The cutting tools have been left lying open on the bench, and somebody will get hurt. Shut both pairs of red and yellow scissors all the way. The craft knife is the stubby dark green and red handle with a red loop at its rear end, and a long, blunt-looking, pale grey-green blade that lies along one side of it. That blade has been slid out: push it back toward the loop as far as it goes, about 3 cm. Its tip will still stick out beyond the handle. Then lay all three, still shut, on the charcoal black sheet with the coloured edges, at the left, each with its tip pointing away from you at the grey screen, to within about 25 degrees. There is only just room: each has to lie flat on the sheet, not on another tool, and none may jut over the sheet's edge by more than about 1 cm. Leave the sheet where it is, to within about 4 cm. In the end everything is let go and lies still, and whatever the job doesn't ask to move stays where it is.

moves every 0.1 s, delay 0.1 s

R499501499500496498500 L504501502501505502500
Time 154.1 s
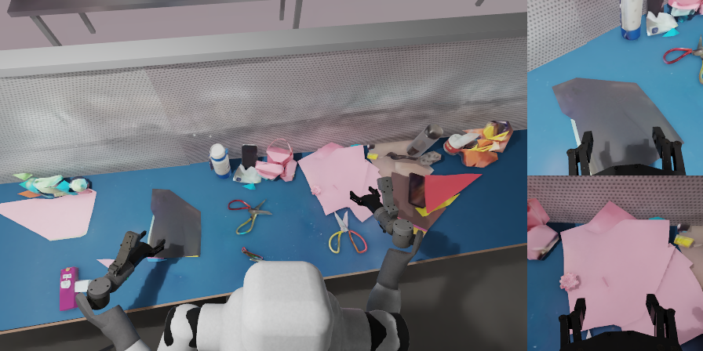C567 R600772349479559578597503524072e594761226 L406773304530559575592503461072e431744190

R499503499501492496500 L508503503503509504500
R499506498501489494500 L511505504503512505500e482484495
R499507497500488494500 L513506504503513505500e477479494
R500506498500490495500 L511508502501512506500
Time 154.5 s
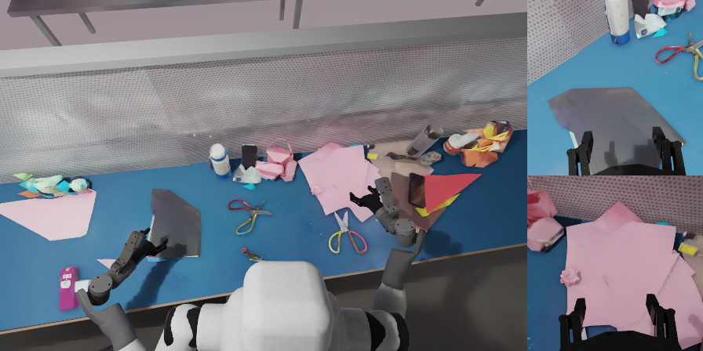C567 R599772349474559577594496535072e599760225 L409773306537557573586510449072e427742189

R500506498500491495500 L511507502502510505500
R498507497501490495500 L513505504503510504500e484486500
R499507497501490495500 L514506505502511504500e480482501
R500506498500493497500 L509507501501509504500
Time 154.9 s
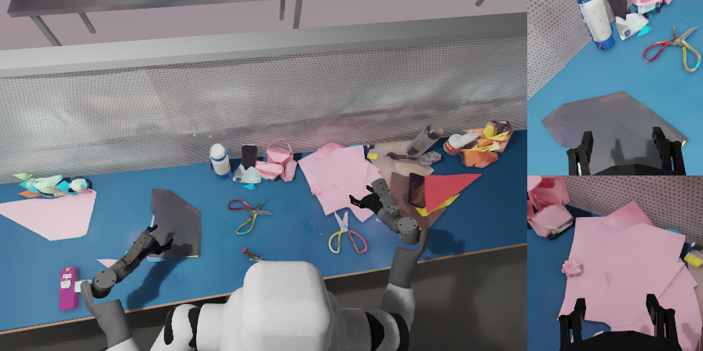C567 R599774349467559574587489548072e605757225 L414775308544557569576518437072e421737189

R499506498500493497500 L509506502502508504500
R498505498500491496500 L511506504502509504500
R499505498500490495500 L514505505502511504500e481486507
R500503500501493496500 L510503504502508503500e482484505
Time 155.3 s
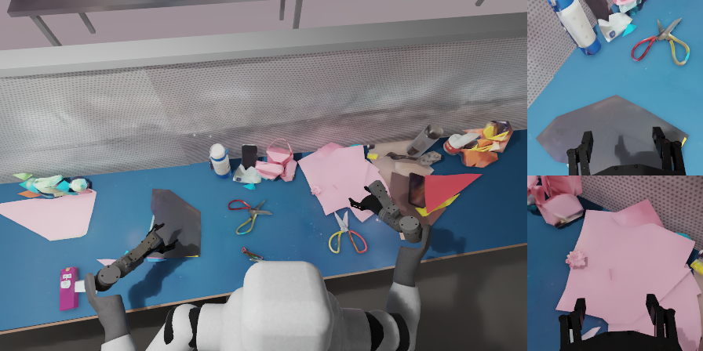C567 R598776348462561570580484558072e609754225 L419777309549558565566524429072e416734191

R500504499501493496500 L509506502501508504500
R499505498501491495500e517488500 L511506503502510504500
R500505499501491495500e519486501 L513505505503511505500
R500506498500493496500 L510504504502508504500
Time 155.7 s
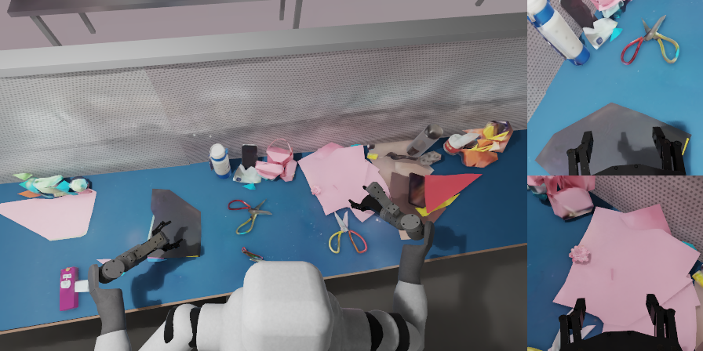C567 R598777347458562566572478566072e614751226 L423779311554559560554530421072e410730194

R499506498500493496500 L510503504502508503500e487490509
R499505498500491496500 L511504505503509504500e485489511
R500505498500490495500 L513507504503511505500
R500503500501493496500e515487503 L510505503502508503500
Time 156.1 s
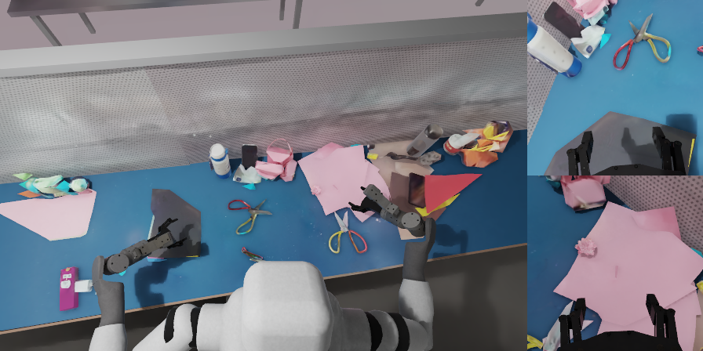C567 R598780346454564561562474574072e618748227 L428780313558560555541536416072e405728198

R500503500501493496500e515486502 L509503505502508503500
R500507497500491495500 L511504505503510505500
R499506497500491495500 L513505506503511505500
R500504499501493496500 L510503504502508503500
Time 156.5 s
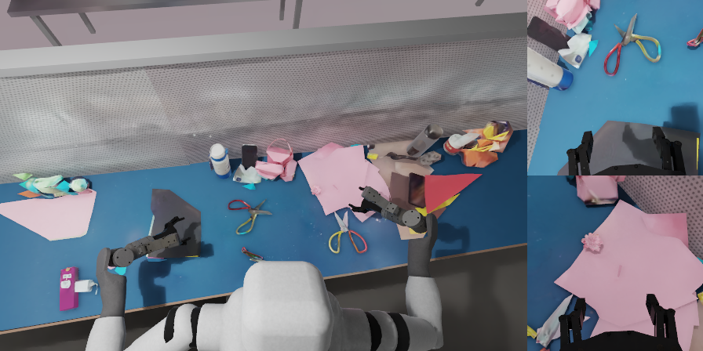C567 R597781346451566557551470580072e623743229 L432782314562562549528541413072e402727202

R500503499501493496500e512487505 L509503505502508503500
R500505499500491496500e514484506 L511504505503509504500
R500506498500490495500 L513504506503510505500
R500504499501493496500 L510503504502508504500e491493514
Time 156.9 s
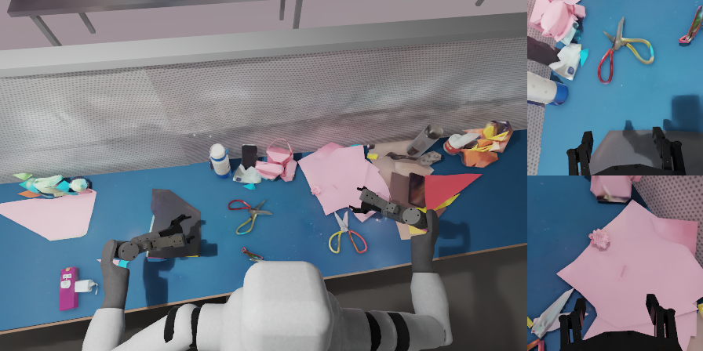C567 R597783345448568551540466585072e627739231 L437784316564564543514545412072e399726208

R500503499501493496500 L509503505503508503500e491493515
R500504499501491495500e510487508 L511505505503510504500
R500504499501491495500e511485509 L512505505503511505500
R501504499500493496500 L509503505502508504500
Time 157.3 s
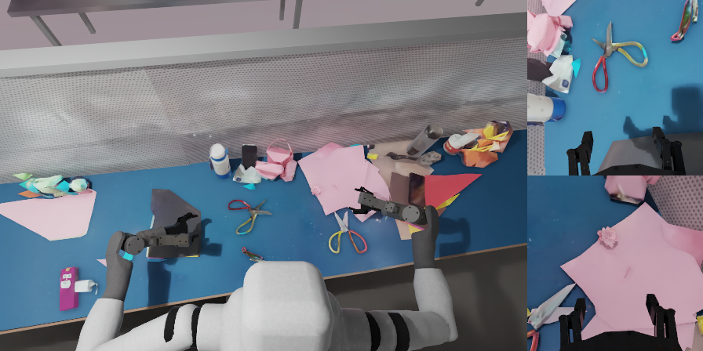C567 R596785345447571547527462589072e629736234 L441785317566566537500549413072e395723214

R500504499500493496500 L510503505502508503500
R500504499501491495500 L512504505503510504500
R500504499501490495500 L512505506503511505500
R500503500501493496500e507488507 L509503505503508504500
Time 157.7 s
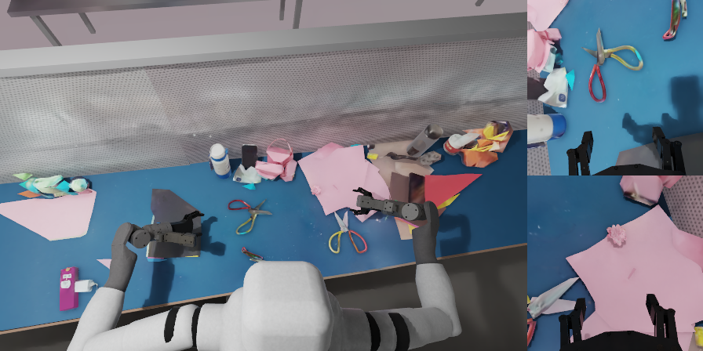C567 R596787344446574541514460591072e630734237 L446787319566569530485551415072e392721221

R500503500501494496500e508486507 L509503505503508504500
R501505498501491495500 L512504505503510504500
R500505498501490495500 L512503506503511504500
R500502500501493497500 L509502505502508503500
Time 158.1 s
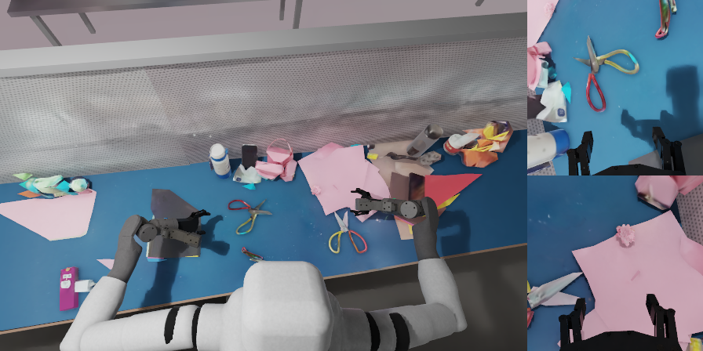C567 R596789343446576536501458591072e632730240 L450789321566572524471553420072e391720228

R499503500501493497500e504492508 L509503505502508504500
R499505499501492495500e504490510 L511504506503510505500
R501504499501491494500 L514503507504510504500
R500502499500493496500 L511501506503507502500
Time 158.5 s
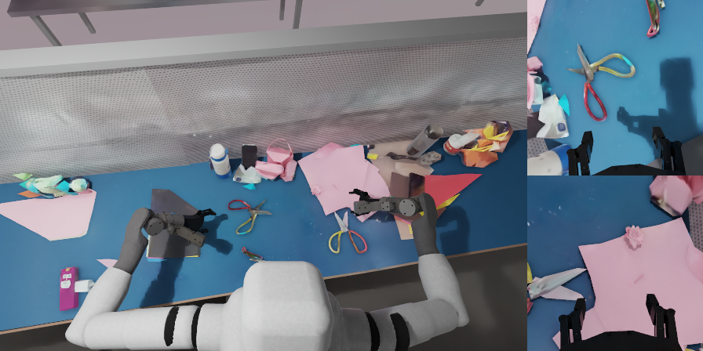C567 R595790343447579531488457590072e633729243 L454791322563575518458553426072e391722234

R499503500500493497500 L511501506503508503500
R498504499501491496500 L511503506503510504500
R498505499501490496500e503491510 L514503507503511504500
R499503500501493497500e504489508 L510502507503508503500
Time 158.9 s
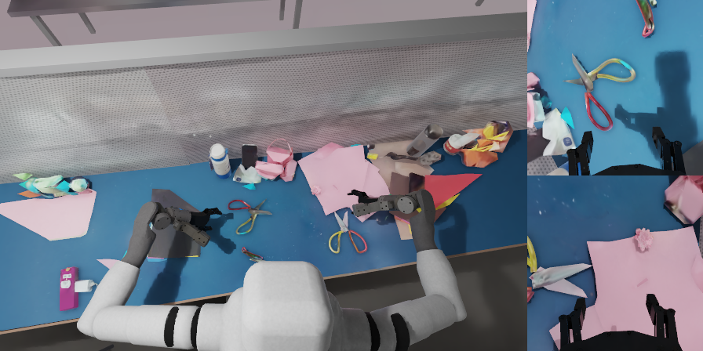C567 R595792342448582525475458587072e632728247 L459793324561578512446553435072e394728239

R502503500501493496500 L511501507503508502500
R501504499501491495500 L512503505503509504500e504503517
R499504499501491495500 L514504506503510504500e504501520
R498502500501493497500e502493507 L510502505502508503500
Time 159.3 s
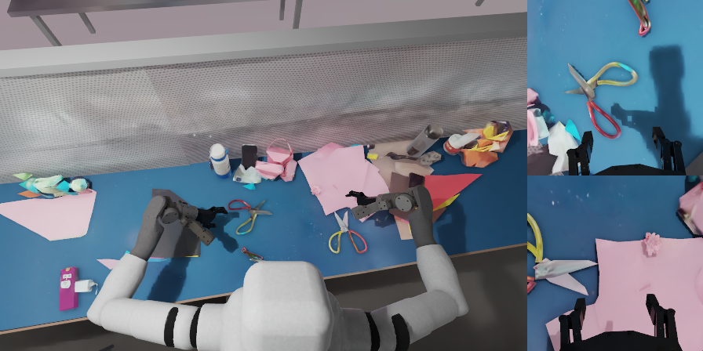C567 R595794341450584520463458583072e633726250 L463794326558581507435552444072e397732245

R498503499501493497500e502492508 L510503506502508503500
R502504499501491495500 L511504506503510504500
R501505499501490495500 L514503506504511504500e506499520
R499503500501493496500 L511502505503508503500e501493517
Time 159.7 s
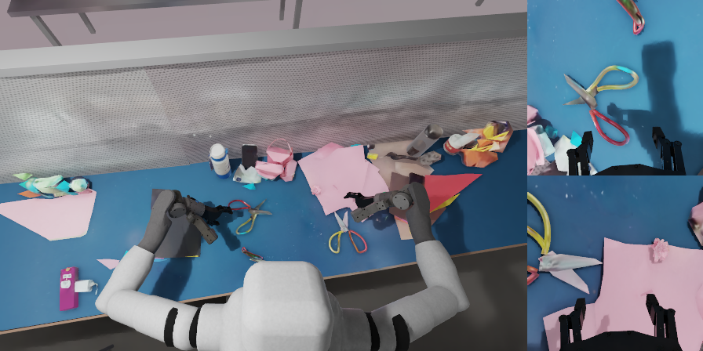C567 R595795341453587516451460577072e633725253 L468796328555584503426550455072e399734252

R498503500501493496500e501494507 L508503505502508504500
R498504499501491496500e501492509 L510504506503509505500
R501504499501490495500 L514503507503511504500
R501503499500493496500 L511502505502508503500e504493518
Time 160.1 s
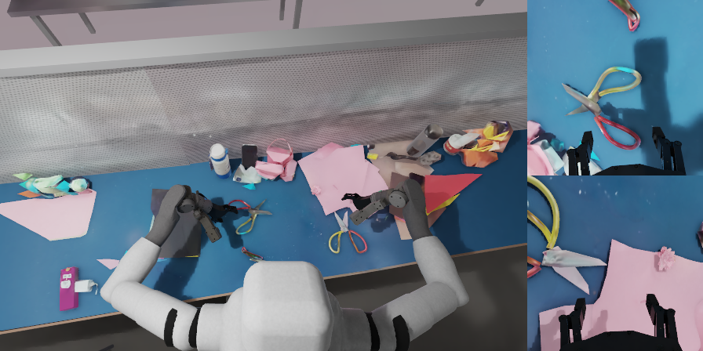C567 R594797340457589512440462570072e632723256 L472797329549587499418546467072e401734258

R498503499500493496500 L510503506503508503500e502490518
R499504499501491496500 L508504506503510505500
R498504499501490496500e500494508 L513504506503511505500
R499503500501493496500e501492506 L511502505503508503500
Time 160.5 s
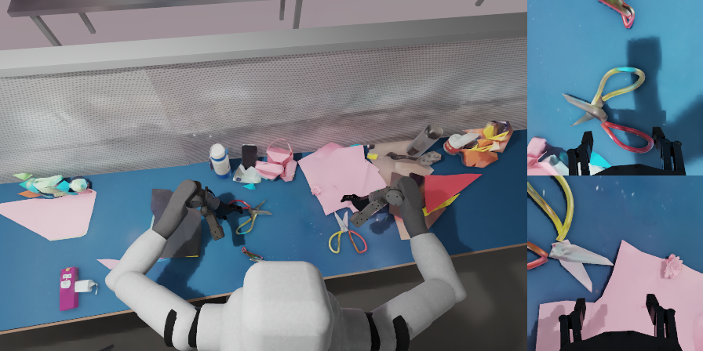C567 R594799339461592508430465562072e631723258 L476799331544590496412542480072e404732265

R501502500501493496500 L511502504502508503500e505491517
R500503499501492496500 L511504505503509504500e506488521
R499505499501491495500 L512504507504511505500
R499504499501493496500 L510503505502508504500
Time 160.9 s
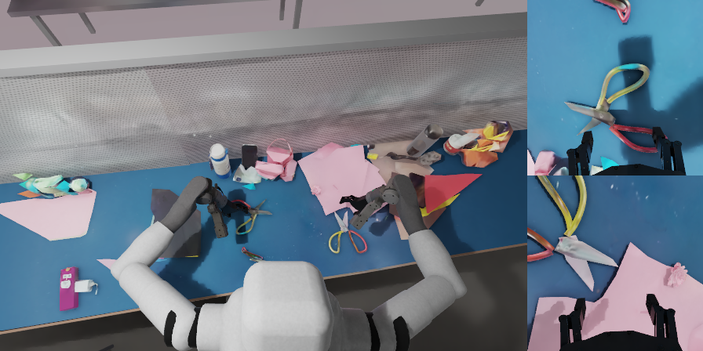C567 R594800339466594505422469554072e631722260 L480801333538592494408538494072e407731272

R498503499501492497500e500494506 L510503505502508504500
R498503499501491496500e500493508 L511504506503510504500e509489519
R501503499501490494500 L514504506503511504500e511487522
R499502499501492496500 L507502505502508504500
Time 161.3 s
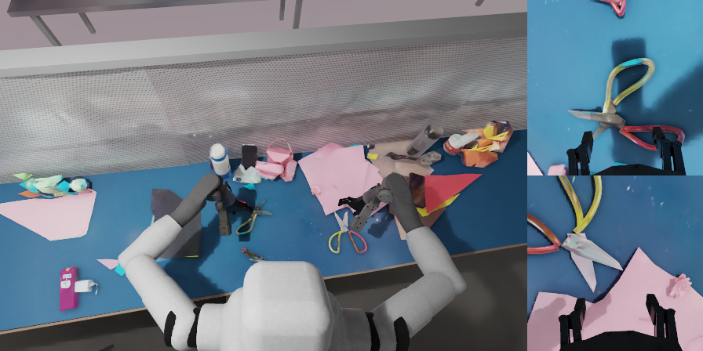C567 R594802338471596502414473543072e630721263 L485802335532594493406533507072e412730278

R496503499501492497500 L510502505502508504500
R498504499501491496500 L510504506503510505500
R497504499501490496500 L514504506503511504500e514489519
R497503499500493497500e500493506 L510503504502508503500e509484517
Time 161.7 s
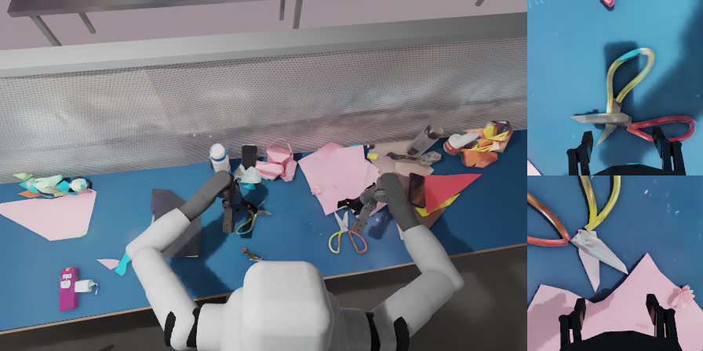C567 R594804338477597501408478532072e629721264 L489804337526596492406527521072e417729284

R497503499500493497500e500492507 L507503506503508504500
R501503500501491495500 L510504507503509505500
R500504499501491495500 L514504505503510504500
R497503499501493497500 L510503504503508504500e513490513
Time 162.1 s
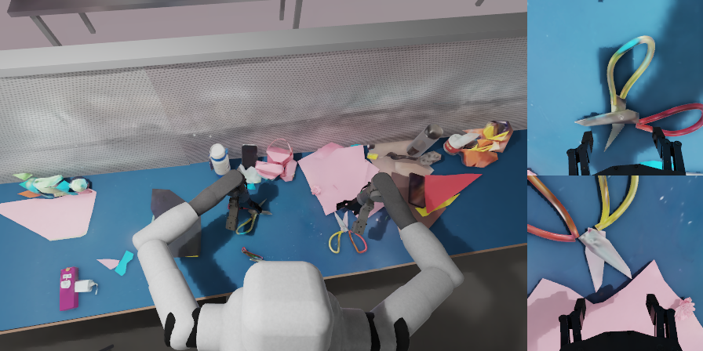C567 R594805337483598499404483521072e629720266 L493806339519598493408520534072e422725290

R497503499501493497500 L509503503502507503500e512487513
R498503499501493497500 L507502506502508504500
R497503498500493497500e500494505 L508502505502508503500
R498504498500494497500e500492506 L508502504502506503500
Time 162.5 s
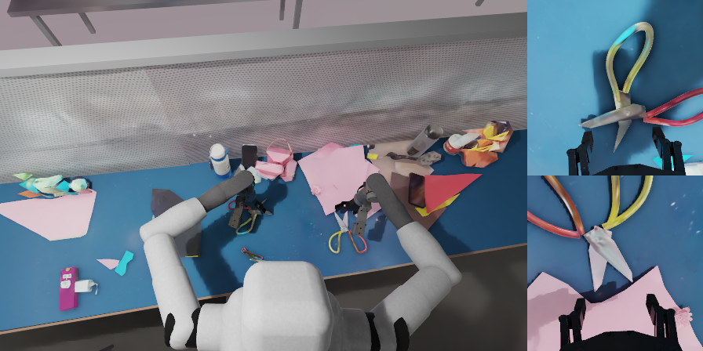C567 R593807337487599499401487512072e628720267 L497807340513599494412515544072e427722295

R500502500501494497500 L507502503501505503500e511489510
R500501500501496498500 L505502503501505502500e509485510
R499501499500496498500 L503501505502505502500
R499502499500495498500 L503501504502505503500
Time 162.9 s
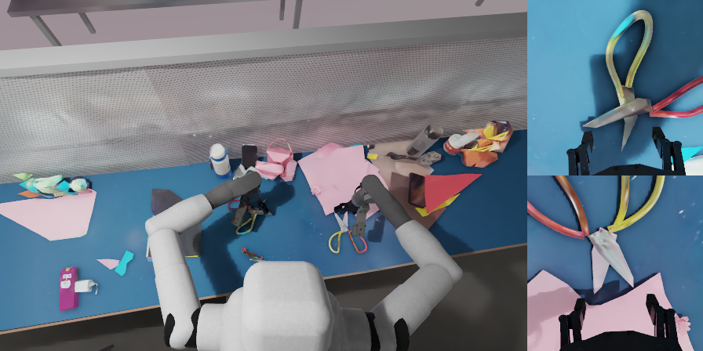C567 R593808337491600499401491505072e628718269 L499808341510599495415511551072e431720298

R499501500500495498500e500492505 L505501502501505502500
R498501499500496498500e501490506 L505501502501504502500e509486508
R501500501501496497500 L504501502501504502500e509482509
R501501500501496498500 L502500505502504503500
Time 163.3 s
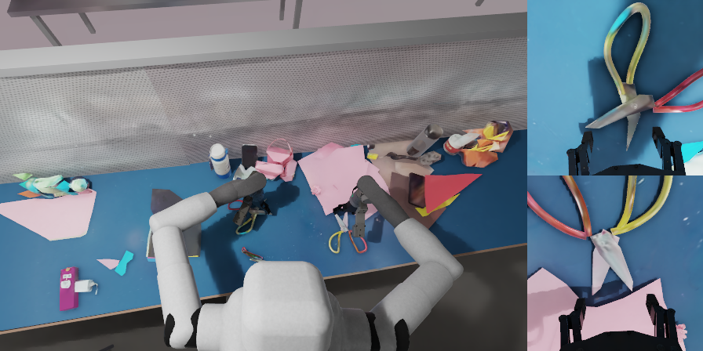C567 R593808336494600499400494498072e628717270 L501809342507600496418508557072e435718300

R500501500500497499500 L502501504502503502500
R500501499500497499500 L503501502501504501500
R500501499500497498500e501490505 L502501501501503501500e508485506
R499501499500497498500e501488506 L503501501501503501500e510481508
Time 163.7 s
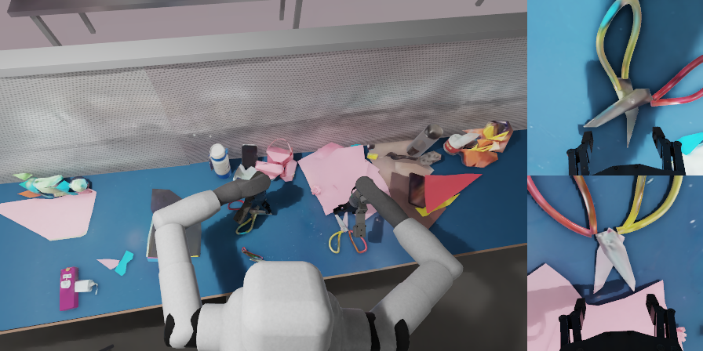C567 R593809336496600499400496494072e627716271 L502809343505600497421505561072e438715302

R501500501501496498500 L501499504502504503500
R501500501501496498500 L503500503501504503500
R500501499500496498500 L503501502501504502500
R500501499500496498500 L503501502501504502500e511486505
